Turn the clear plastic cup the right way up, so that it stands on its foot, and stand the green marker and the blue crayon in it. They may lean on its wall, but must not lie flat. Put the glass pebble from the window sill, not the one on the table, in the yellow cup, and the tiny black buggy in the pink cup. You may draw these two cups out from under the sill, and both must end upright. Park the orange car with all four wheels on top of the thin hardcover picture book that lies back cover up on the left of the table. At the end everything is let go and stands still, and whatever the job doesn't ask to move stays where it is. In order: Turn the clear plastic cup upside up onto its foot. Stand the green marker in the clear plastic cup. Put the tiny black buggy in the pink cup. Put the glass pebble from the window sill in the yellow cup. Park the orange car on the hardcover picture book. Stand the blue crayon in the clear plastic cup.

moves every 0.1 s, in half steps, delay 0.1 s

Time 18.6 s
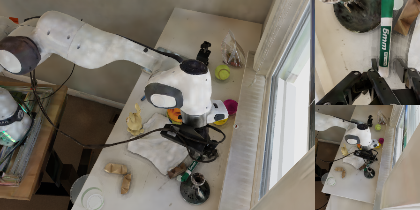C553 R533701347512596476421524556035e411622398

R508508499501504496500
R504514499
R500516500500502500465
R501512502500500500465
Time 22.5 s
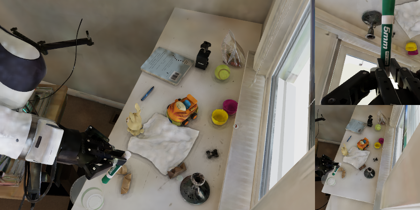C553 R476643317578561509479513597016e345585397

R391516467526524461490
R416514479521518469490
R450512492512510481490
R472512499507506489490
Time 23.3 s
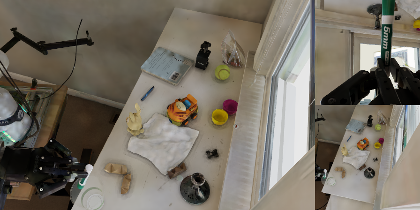C553 R458643311590542506493500600016e331586399

R493514498
R495508498
hold
hold
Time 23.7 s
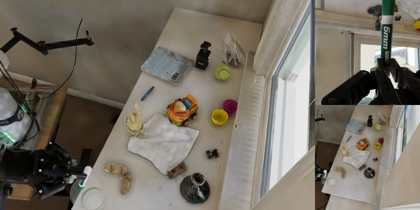C553 R457645311591541506493500600016e331586399

hold
hold
hold
hold
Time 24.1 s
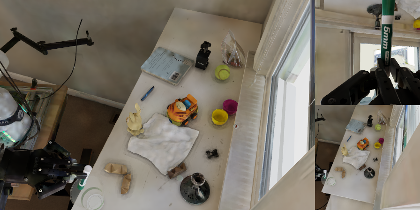C553 R457645311591540506493500600016e331586399

hold
R499522496
R499544498
R499570498
R501592497
R502604495
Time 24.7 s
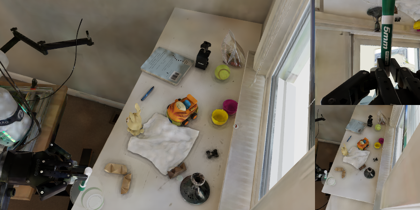C553 R457648311592539506493500600016e331586398

R506608492
R506600492
R506590494
R506572494
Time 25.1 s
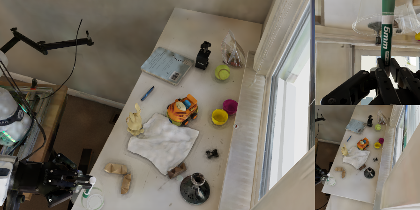C553 R456665312591540505495500600016e337586395

R506560494
R506538494
R507522495
R507508495
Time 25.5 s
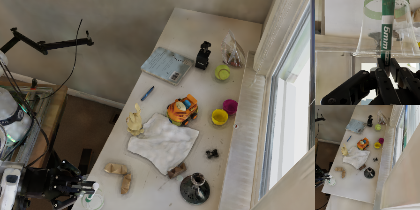C553 R456674311591541504495501600016e343586393

R507500495
R505498496
R505498496
R504500494502498499517
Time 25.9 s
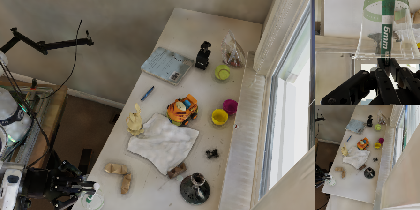C553 R457674312591541505494501600016e344586393

R506502494500500500517
R506502492500500500517
R504502494500500500510
R501502497
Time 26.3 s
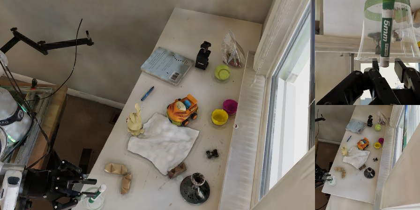C553 R457674311591540506494500600033e344586393

hold
hold
hold
hold
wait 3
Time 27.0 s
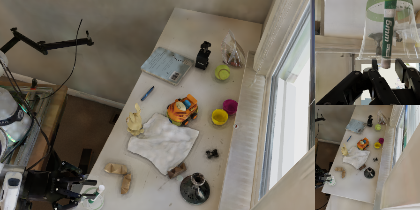C553 R457674310591541505494500600033e345586393

R479488501
R458478500
R467452510500498511500
R485428524499496522500
R545416543498494535500
R600412549496496542500
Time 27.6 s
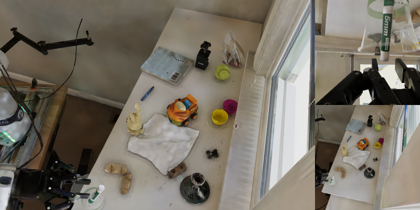C553 R454669311588546507491501600033e341586394

R645432555493498547500
R667458553492498550500
R683498554493500551500
R692528550492500550500
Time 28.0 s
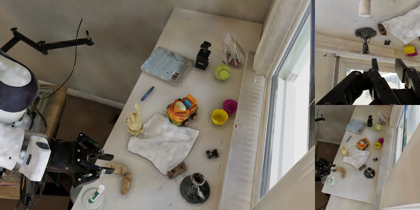C553 R473657323576564511485501599033e345586397

R698552548490502548505
R702562549491502546505
R704562553490502544505
R704558555490500544500
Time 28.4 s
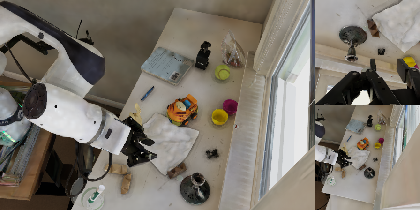C553 R500664335558581511481500598038e366590395

R701560551491500541500
R700562550490500538500
R673578532489502529500
R651584514488502519500
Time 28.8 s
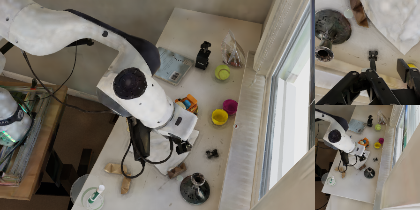C553 R524677348539591512478496598039e392603394

R614564500488504508500
R578552493491504503500
R549522489492504501500
R529494487493504498500
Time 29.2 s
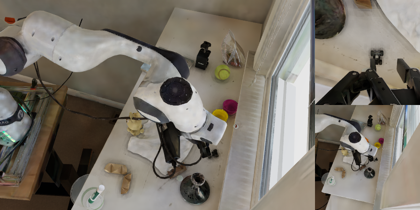C553 R539691350532594510478497597039e407618392

R522476490495504498500
R516470492495506498500
R515474495496504499500
R514478497496504499500
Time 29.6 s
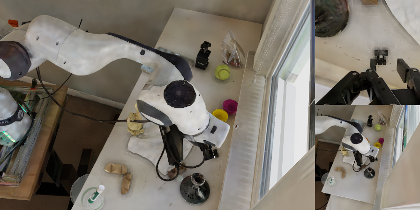C553 R540692349533594510478498597039e409621391

R510484499
R508492499
R504500499
hold
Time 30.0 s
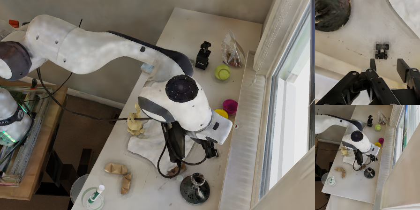C553 R542689349533594508479499598039e409621391

hold
hold
hold
hold
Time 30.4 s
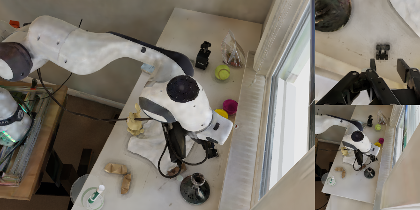C553 R542690349533594507480500598039e410622391

hold
R506512504
R513526506
R520546508
R526562508
R527562503
R525554499
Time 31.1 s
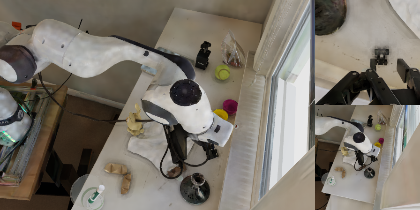C553 R543696350531595508479499598039e411625391

R520534497
R516514498
R515500499500500494500
R513494500500500494500
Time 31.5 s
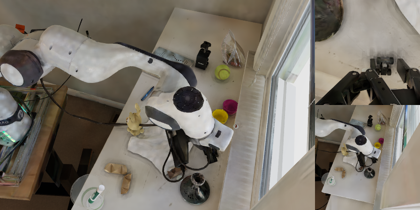C553 R544702350531595507479500598039e413628391

R513496500
R510498499
R506504500
R504510501
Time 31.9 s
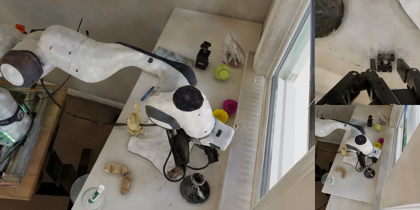C553 R545701350532595506479500598039e413628391

R503510501504500499461
R501510502502500499461
R500506500502500499463
R500502500502500499473
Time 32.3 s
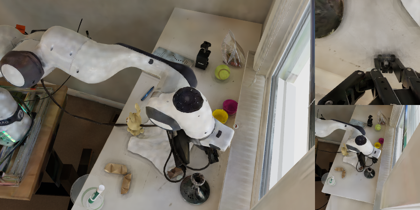C553 R546702350533594506479500598026e413629391

R493482498502500499475
R486460496502500499475
R480444497502500499475
R472434499
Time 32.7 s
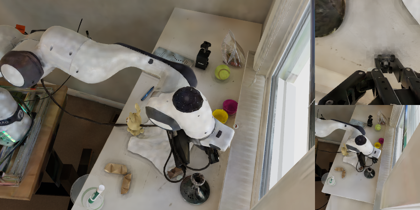C553 R546701349533594506480501598025e413628391

R471448502
R470468504
R470488504
R472500504502500506490
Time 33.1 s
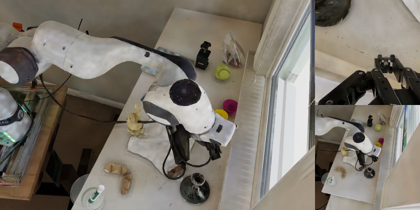C553 R546693349536593506480501598025e412625391

R472502504502500506490
R476500504
R480496505
R489494506
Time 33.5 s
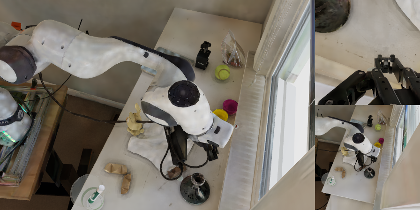C553 R544694349534594507480500598025e411624391

R495496504
hold
hold
R503504497
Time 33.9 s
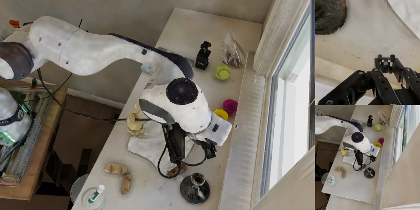C553 R542693350533594508480499598025e410622392

R503502497
R503502497
R506502498
R506502498
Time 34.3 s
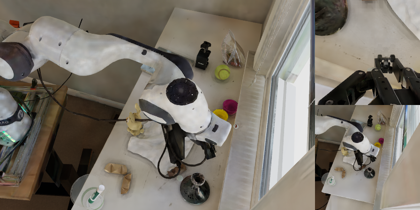C553 R542693350533594507480499598025e410622392

R506502498
R506500498
R506500498
R511492519499506496490
R519482540498510494490
R533466586499526490490
R541454626499538485490
R550456658500550483490
R554464674501556480490
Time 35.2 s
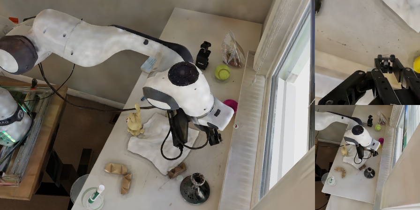C553 R547690358538592504487501599025e410621397

R553482660501554480490
R551498637500552483490
R545510590500538487490
R542518553499526492490
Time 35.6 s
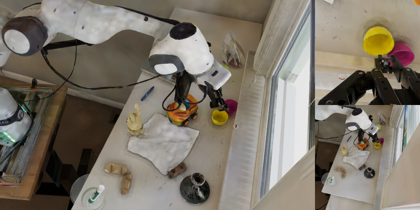C553 R557685389547588493513500599025e410620413

R533516516500516494490
R527508492499512496490
R522500484499508496490
R519496487499506496490
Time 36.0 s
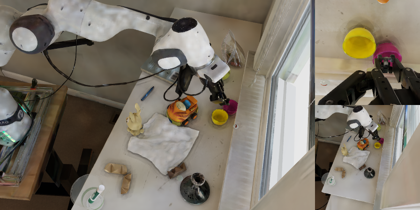C553 R560688395547588491520500598025e411623417

R516496492499506496490
R514496493499506498490
R513498495
R509502495
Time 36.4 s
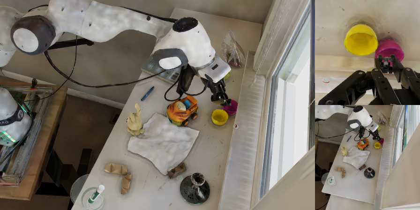C553 R561687394548587489521500598025e412624416

R505502496
R500502500
hold
R495498504
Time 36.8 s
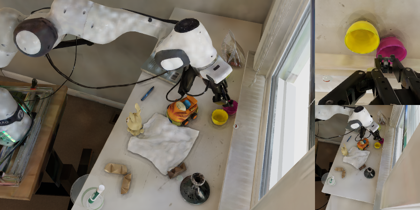C553 R563688393549586488523500597025e413625416

R494498502
R494500502
R496500501
hold
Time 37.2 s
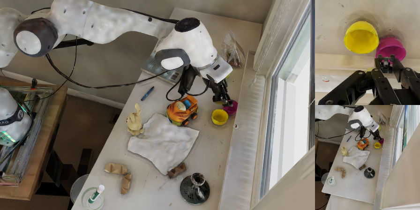C553 R562688394548587488523500597025e413626416

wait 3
R509510514
R521520524502498499490
R531534523
R539544514
R533538503
R527526497
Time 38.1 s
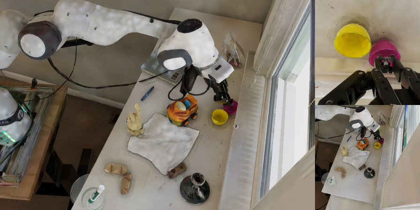C553 R564690397548587490522500598025e414628416

R519512500
R514502504
R511504507
R511504507
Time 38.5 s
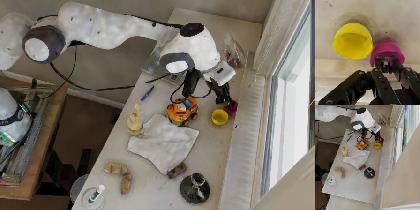C553 R566693396548587489522501598025e416631415

R508506506501500497514
R507506502501500497510
R504502501502500499510
hold
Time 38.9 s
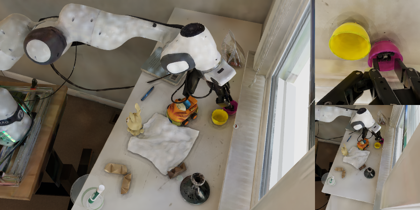C553 R567694396548587489522500598031e417633415

hold
hold
hold
hold
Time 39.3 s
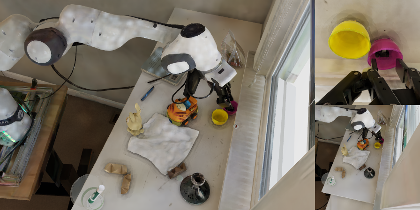C553 R567694396549587490522499598035e417633415

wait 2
R488484502
R478468504
R460438482497498499500
R442410461
R437410414497498497500
R439422375
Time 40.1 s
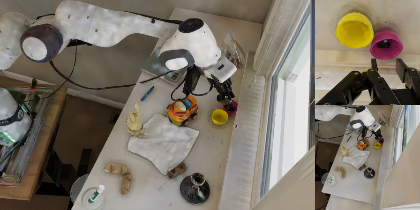C553 R566685393551586489522499598035e415629414

R454454366
R472482368500496500500
R485502404
R496510436
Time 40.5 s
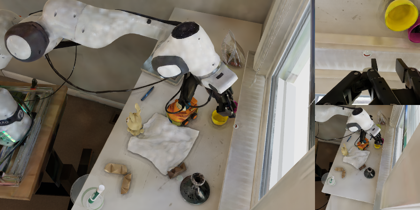C553 R562677373552585488523500597035e412623408

R501506472
R505502496
R505502507
R505502507
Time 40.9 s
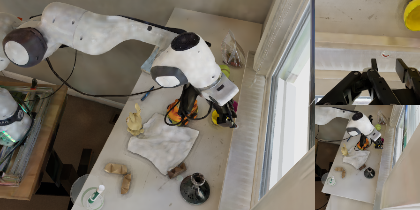C553 R561677366551585489522499597035e412624404

R501502504
hold
hold
hold
